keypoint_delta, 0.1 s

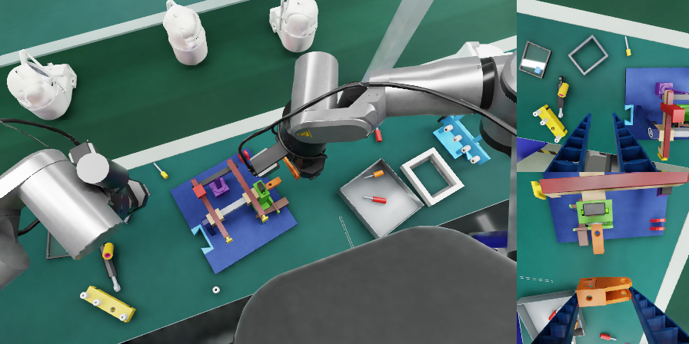R 87 727 279, 0 100 1, -51 -1 86, 60. L -254 665 158, -13 97 22, 85 0 53, 28. Camera 878, 0 94 33, 100 0 0

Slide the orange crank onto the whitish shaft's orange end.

R477535503479500533521501463 L500500500496500498504500502
